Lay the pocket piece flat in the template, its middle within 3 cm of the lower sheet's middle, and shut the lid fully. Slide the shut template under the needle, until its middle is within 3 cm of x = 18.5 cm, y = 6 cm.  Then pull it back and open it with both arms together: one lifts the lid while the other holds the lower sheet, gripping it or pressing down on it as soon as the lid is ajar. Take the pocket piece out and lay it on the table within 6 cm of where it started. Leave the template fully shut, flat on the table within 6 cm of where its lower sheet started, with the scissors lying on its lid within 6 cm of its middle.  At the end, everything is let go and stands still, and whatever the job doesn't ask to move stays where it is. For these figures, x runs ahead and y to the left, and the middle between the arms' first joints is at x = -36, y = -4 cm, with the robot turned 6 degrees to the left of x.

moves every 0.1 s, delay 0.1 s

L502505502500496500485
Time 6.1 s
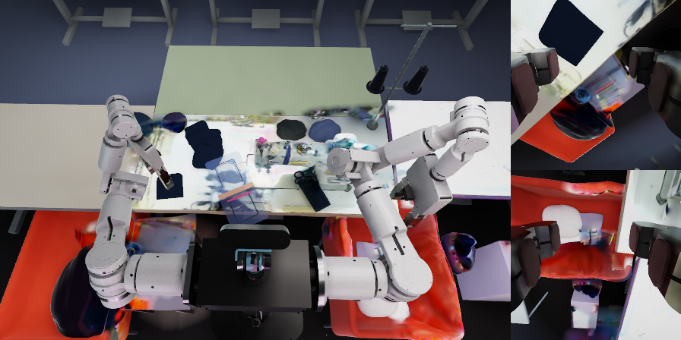C562 R629765346501600497502503600101e586720372 L396797400503599490570491429102e364754374

L503509506501491501485
L503511506502490501500e482498494
L503508504502493501500e477493493
L499508504501493501486
L502509506501491501488
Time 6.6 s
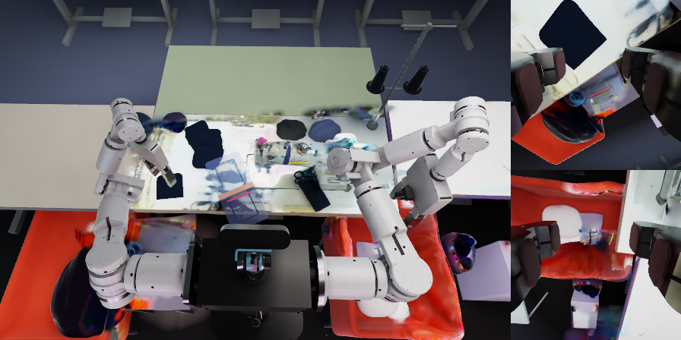C562 R629765346501600497502503600101e586720372 L398802402503600492580493441067e361754373

L502510506501490501505
L503508505501493500500e490498496
L503508504501493501486e489497496
L501509506502491501487
L503510506502491501500
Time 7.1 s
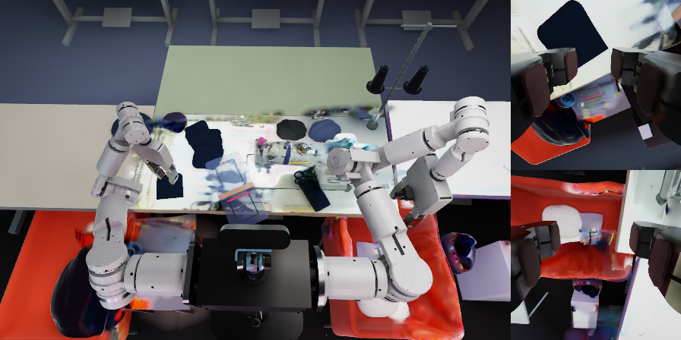C562 R629765346501600497502503600101e586720372 L400807405503600494589495455059e359756372

L502507504501493501500
L503508504501493501485
L504510506501491501486
L504511505501490500500
L503507504501493500505
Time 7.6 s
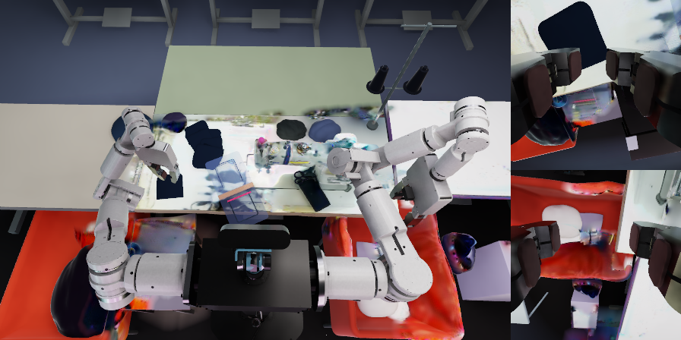C562 R629765346501600497502503600101e586720372 L401813407502600496596497472049e359760370

L503508505501493501487
L504510506502491501486
L504511505502491501500
L503507504501493500506
L503507504501495500491
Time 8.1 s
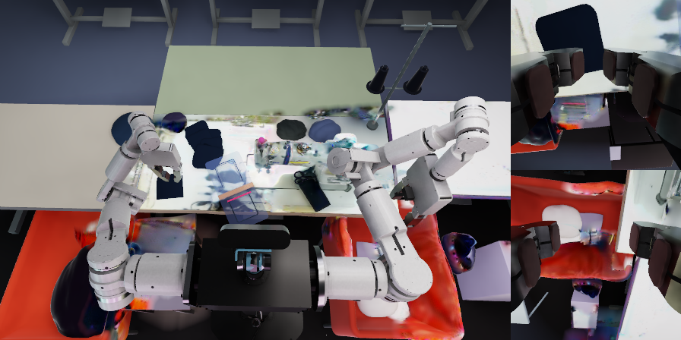C562 R629765346501600497502503600101e586720372 L403819410501600498599499487031e361764369

L502510504501495501494
L502512503501495500505
L502512503501495500500
L502511503500495500500
L502507503500496500500
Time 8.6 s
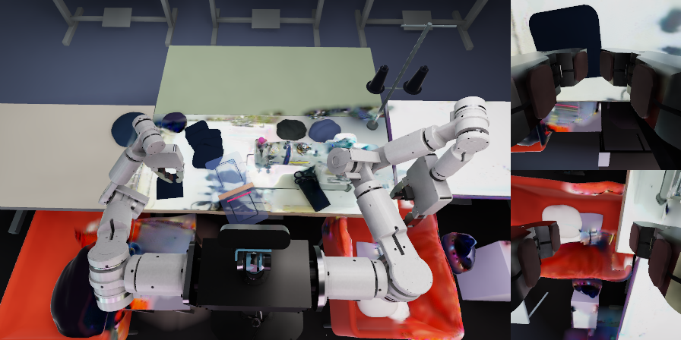C562 R629765346501600497502503600101e586720372 L404825411501600499600499497021e361768368

L501506502
L501507502501498500500
L501507502
L501506502500499500500
L501505502500498500500
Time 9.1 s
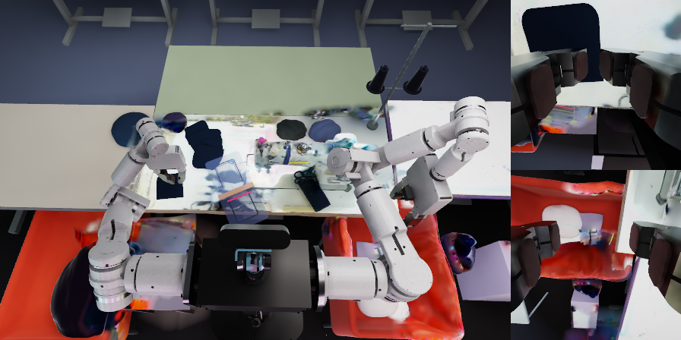C562 R629765346501600497502503600101e586720372 L405830412501600499600499502023e362770366

L501505502
L501504501501499500500
L500503501
L501503502
L501502502500499500500
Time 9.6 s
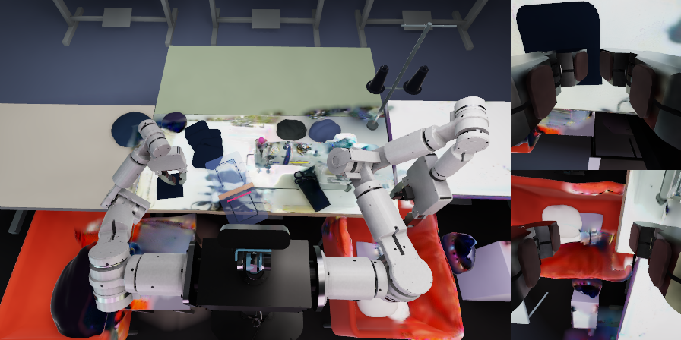C562 R629765346501600497502503600101e586720372 L406833412501600499600499504023e362772365

L500502502
L500502501
L501501501501499500500
L501501501
L500500502
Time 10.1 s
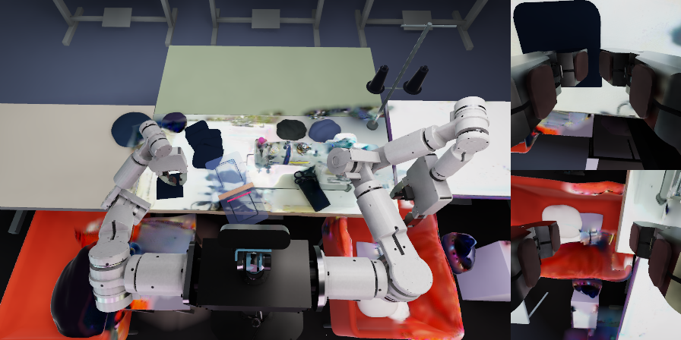C562 R629765346501600497502503600101e586720372 L405835412500600499600500507022e362773365

L500500502
L501500501
L501500501
L500500502501499500500
L500500502
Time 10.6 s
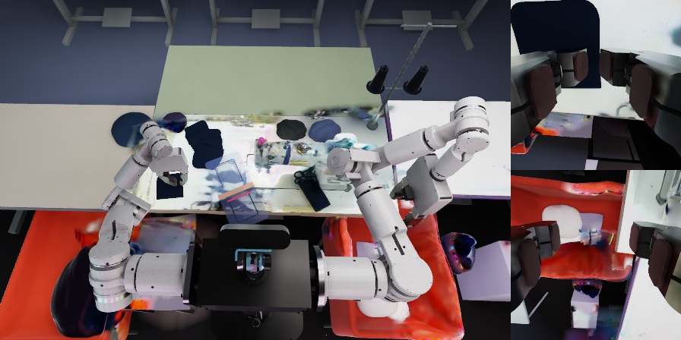C562 R629765346501600497502503600101e586720372 L406836413500600499600500507023e362774364

L501500501
L501500501
L500500502
L500500502500499500500
hold
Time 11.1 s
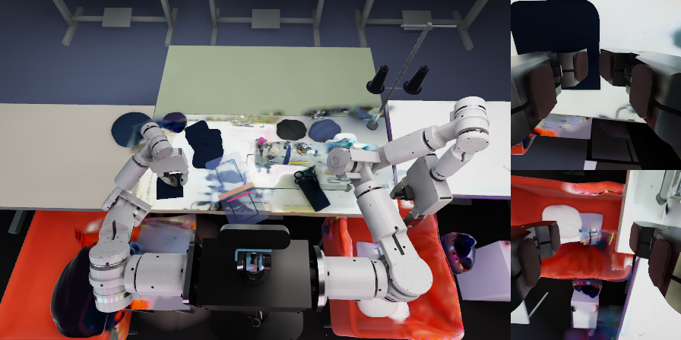C562 R629765346501600497502503600101e586720372 L406837413500600499600500508022e362774364

hold
L500498501
L501498501
L500499501
hold
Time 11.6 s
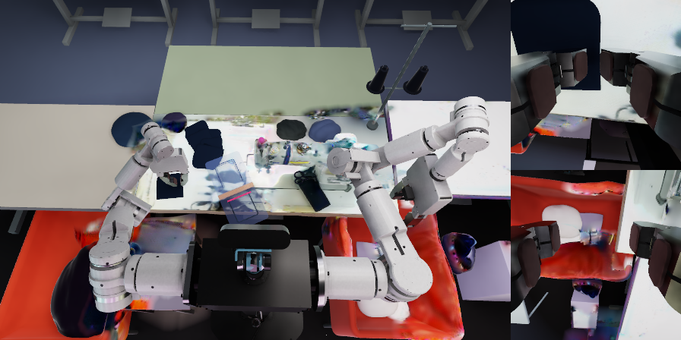C562 R629765346501600497502503600101e586720372 L406837413500600499600500509026e362774364

hold
hold
hold
hold
hold
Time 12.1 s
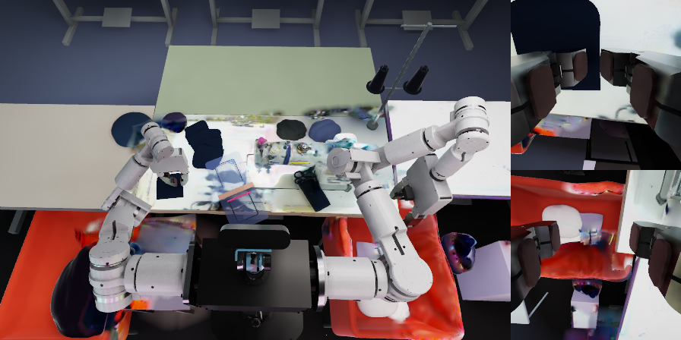C562 R629765346501600497502503600101e586720372 L406837413500600499600500509026e362774364

hold
hold
hold
hold
hold
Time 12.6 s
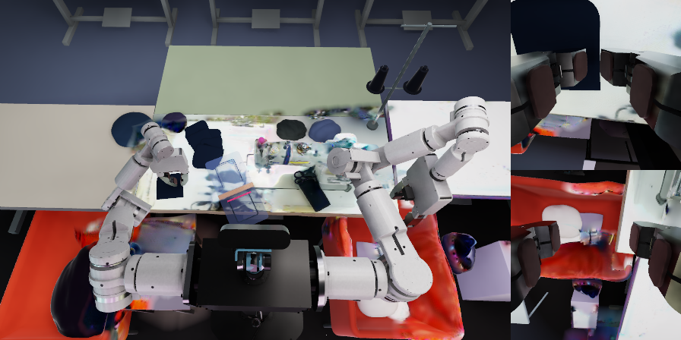C562 R629765346501600497502503600101e586720372 L406837413500600499600500509025e362774364

hold
hold
hold
hold
hold
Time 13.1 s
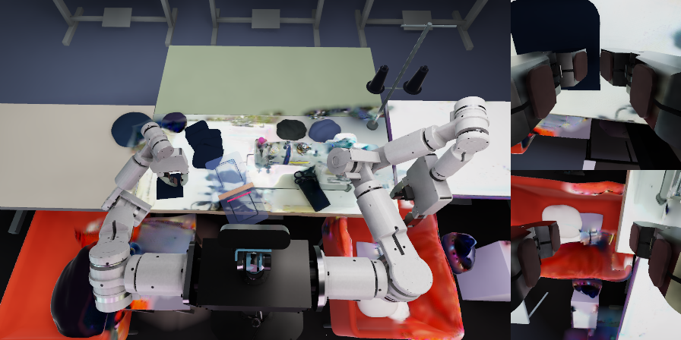C562 R629765346501600497502503600101e586720372 L406837413500600499600500509024e362774364

hold
hold
hold
hold
hold
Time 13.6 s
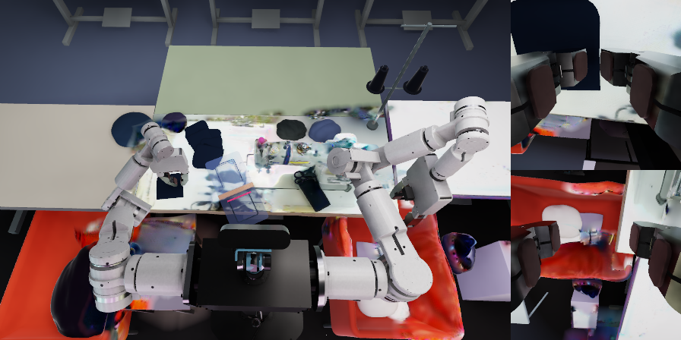C562 R629765346501600497502503600101e586720372 L406837413500600499600500509025e362774364

hold
hold
hold
hold
hold
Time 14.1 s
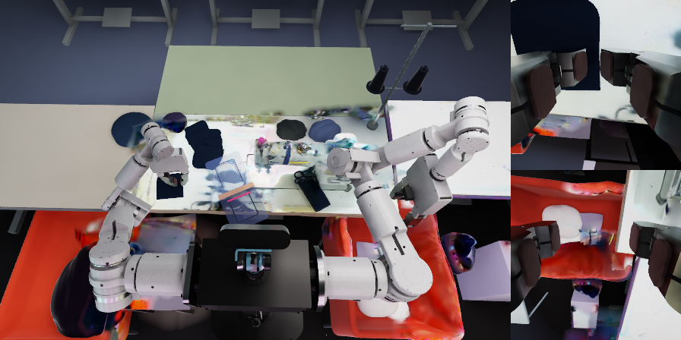C562 R629765346501600497502503600101e586720372 L406837413500600499600500509027e362774364

hold
hold
hold
hold
hold
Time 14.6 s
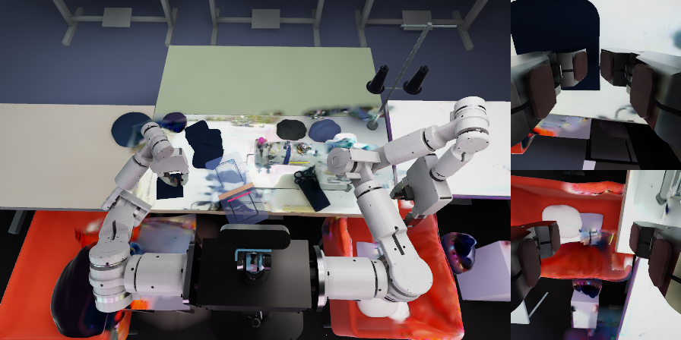C562 R629765346501600497502503600101e586720372 L406837413500600499600500509025e362774364

hold
hold
L500500500500500500505
hold
hold
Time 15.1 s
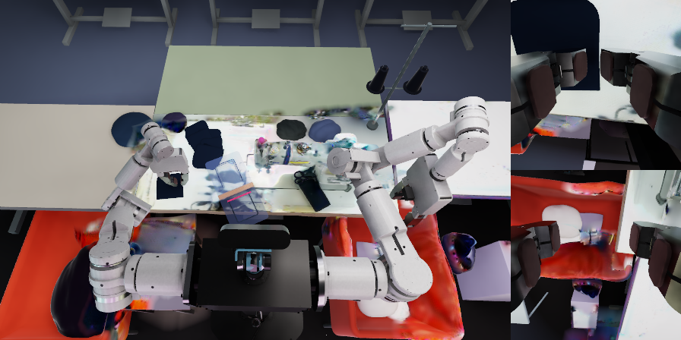C562 R629765346501600497502503600101e586720372 L406837413500600499600500509025e362774364

hold
hold
hold
hold
hold
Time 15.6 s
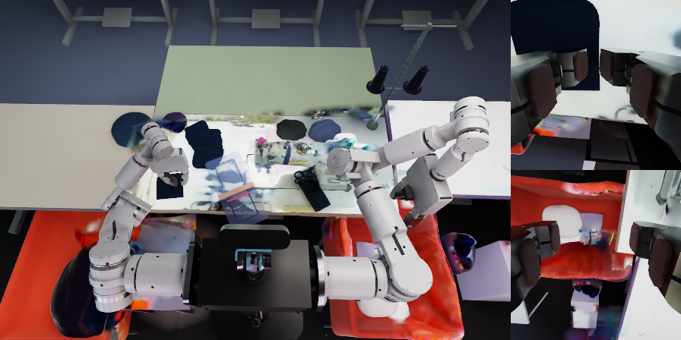C562 R629765346501600497502503600101e586720372 L406837413500600499600500509022e362774364

hold
L500500500500500500505
hold
hold
hold
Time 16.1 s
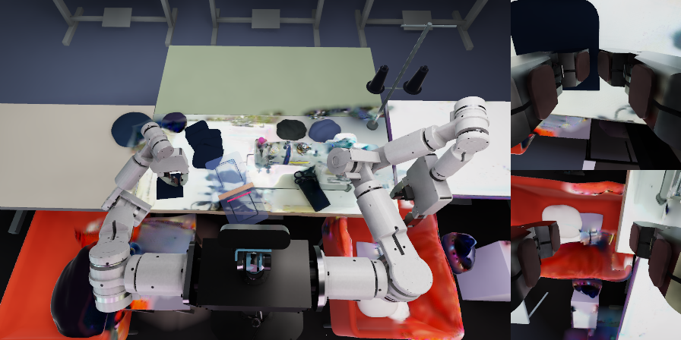C562 R629765346501600497502503600101e586720372 L406837413500600499600500509021e362774364

hold
hold
hold
hold
hold
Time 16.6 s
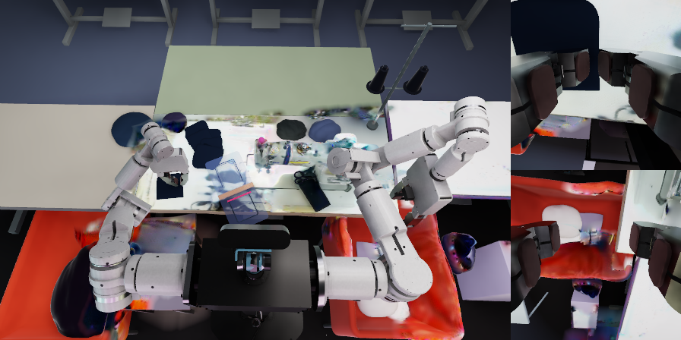C562 R629765346501600497502503600101e586720372 L406837413500600499600500509021e362774364

hold
L500501501
L500502501
L500502500
L499502501
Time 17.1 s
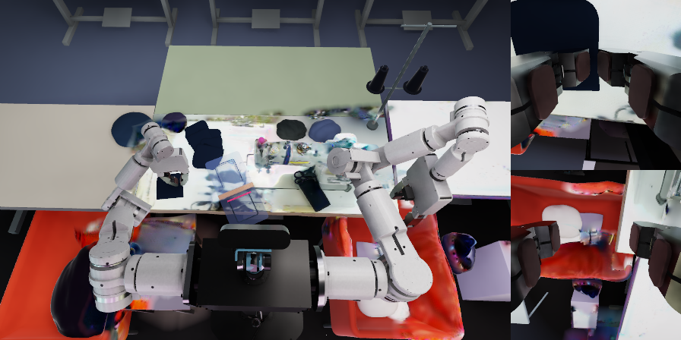C562 R629765346501600497502503600101e586720372 L406838413500600499600500509021e362774364

L499502501
L499503501
L499503501
hold
L500502500
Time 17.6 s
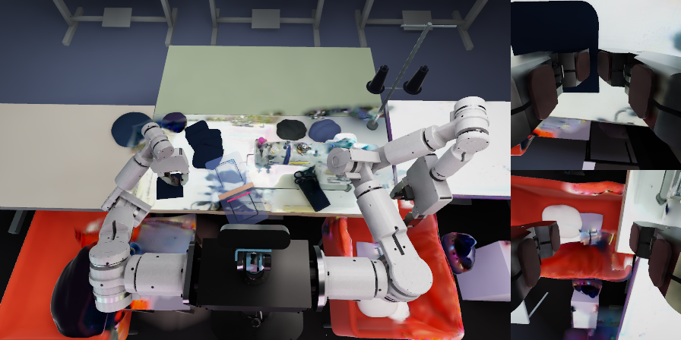C562 R629765346501600497502503600101e586720372 L406838414501600499600499509021e362775364

L500503501500499500500
L499503501
L499502501
L499502501
L500502500
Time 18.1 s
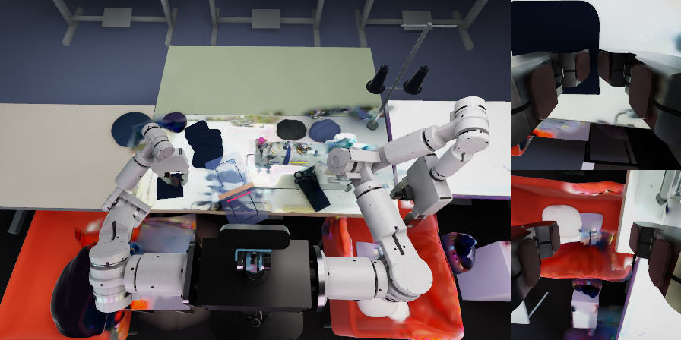C562 R629765346501600497502503600101e586720372 L406840414501600499600499509021e362775363

L500502501
L499502501
L499502501
L499503500500499500500
L499503500e502505497
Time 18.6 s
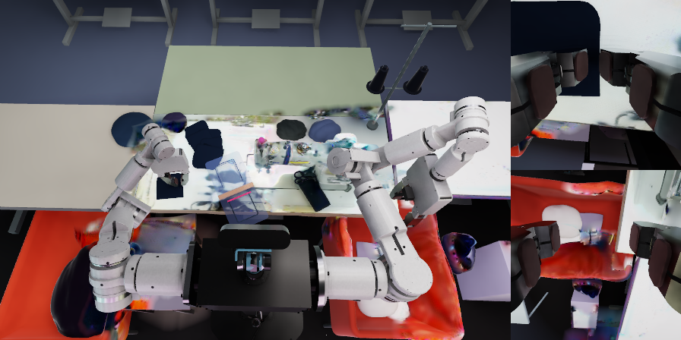C562 R629765346501600497502503600101e586720372 L406841414501600499600499510024e362776363

L500503501
L501503501
L500502501
L499502501
L499502501
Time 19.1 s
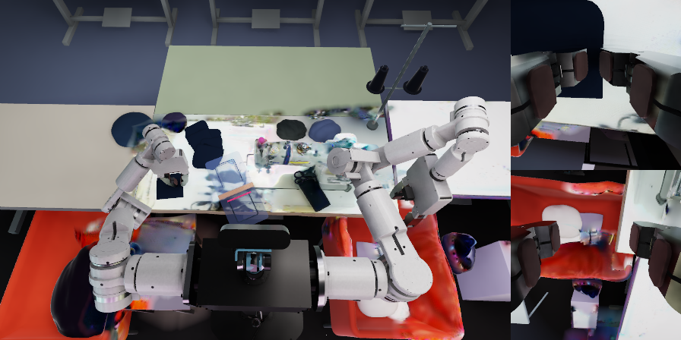C562 R629765346501600497502503600101e586720372 L405842414500600499599500510027e362776362

L499502500
L500502500
L500503501500499499500
L499503501
L499502501
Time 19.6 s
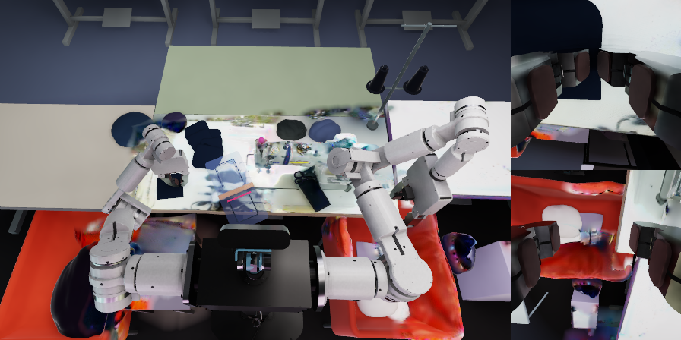C562 R629765346501600497502503600101e586720372 L405844414501600499599499511027e362777362

L499502501
L499502501
L500502501e504504499
L500502501e504505499
L500503500
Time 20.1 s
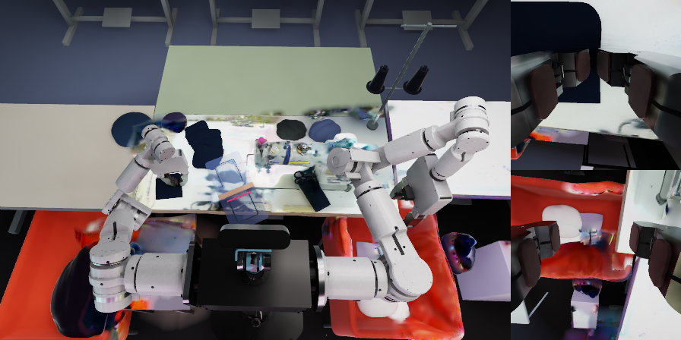C562 R629765346501600497502503600101e586720372 L405844415501600500599499511025e362778361

L499503500
L500502500
L500501500
L500502501
L500502501
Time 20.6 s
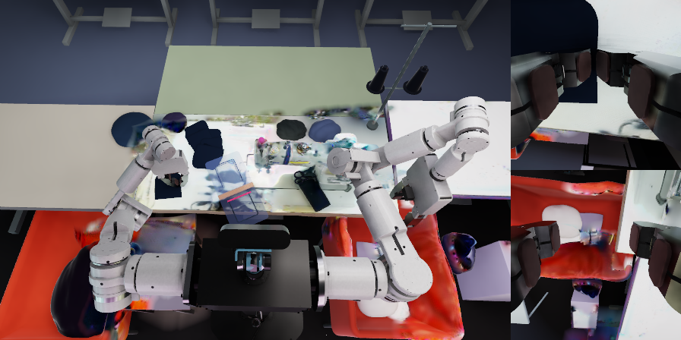C562 R629765346501600497502503600101e586720372 L404845415501600499599499511023e362779361

L500502500
L500500500
L500500500
L500500500
L500498500
hold
L499498500
L497496499500498501500
L497497499
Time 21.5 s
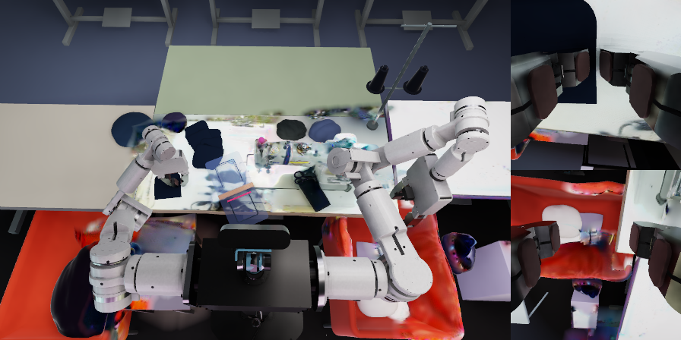C562 R629765346501600497502503600101e586720372 L404845415500600499599500512025e362779361

L498499500
L498500500
L498500499
L498500499
L498500499
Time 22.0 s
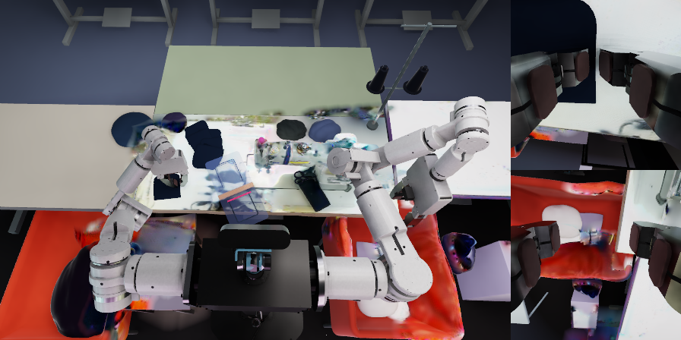C562 R629765346501600497502503600101e586720372 L403845415500600499599500513024e362779361

L498500500
L499501500
L500502500
hold
hold
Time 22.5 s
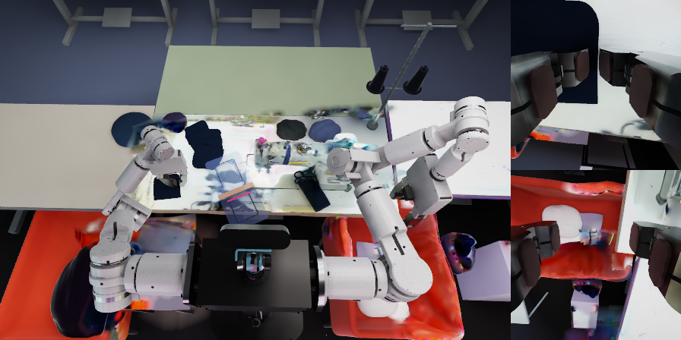C562 R629765346501600497502503600101e586720372 L403845415500600500599500513024e361779361

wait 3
L500502500
L500503500
hold
L500501500500500500493
L500502500500500500493
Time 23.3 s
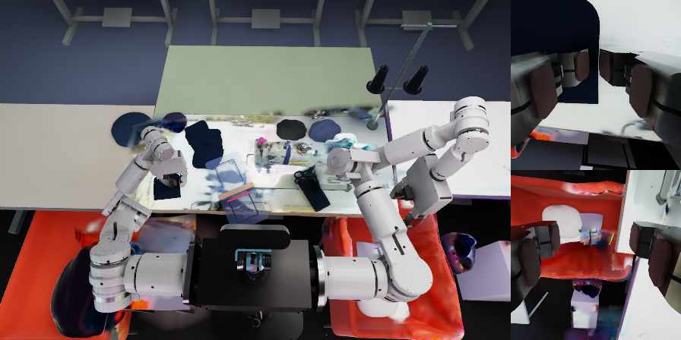C562 R629765346501600497502503600101e586720372 L403846414500600499599500513018e361779360

hold
L500502500
L500502500
hold
hold
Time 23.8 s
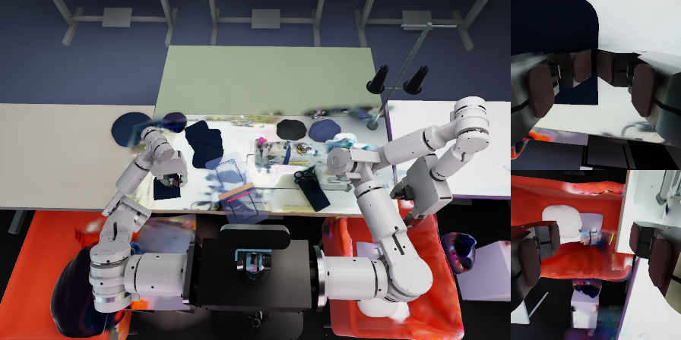C562 R629765346501600497502503600101e586720372 L403846415501600500599499513017e361779360

hold
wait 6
L500488500
L500475500
L500483501
L501496502
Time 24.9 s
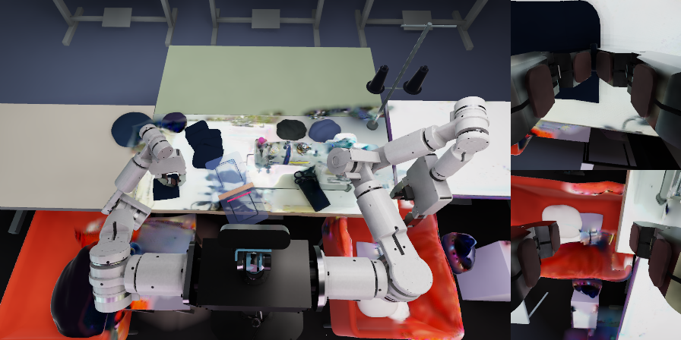C562 R629765346501600497502503600101e586720372 L402840415500600500599500513016e361777362

L500500500
hold
hold
L506498500
L512497500
L514497501
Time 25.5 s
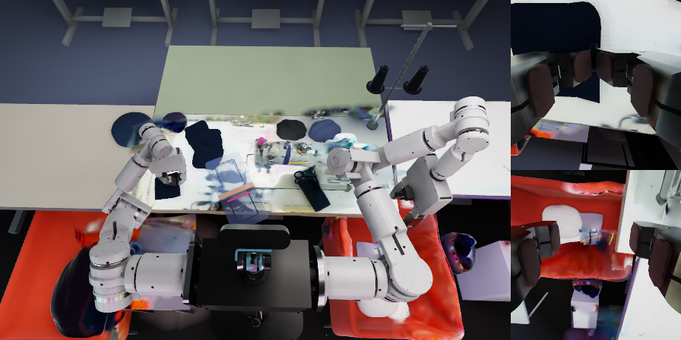C562 R629765346501600497502503600101e586720372 L404841414501600499599499513016e363777363

L514496501500501500500
L513496501
L512497501
L513497501500501500500
L514496501
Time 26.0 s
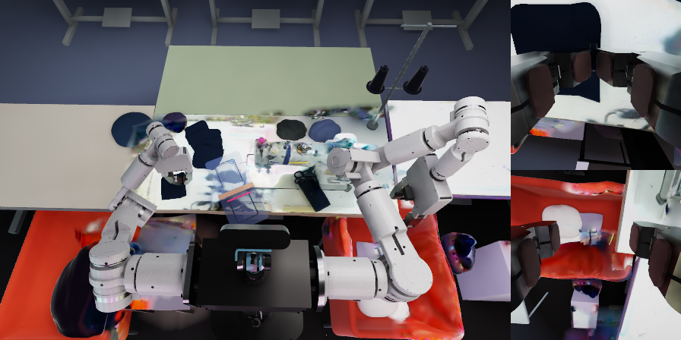C562 R629765346501600497502503600101e586720372 L412839414501600499599499512016e368776365

L514496501
L513497501
L512497501501501499500
L513496501
L514496501e515500504
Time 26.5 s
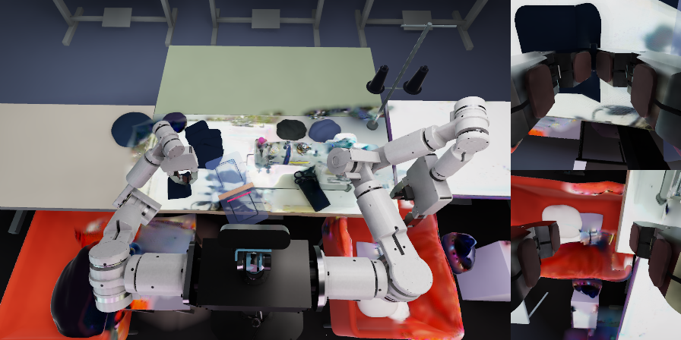C562 R629765346501600497502503600101e586720372 L419837414502600500599498511016e373776367

L514497501e516500505
L513497500
L512496500500501500500
L513495501
L514495501
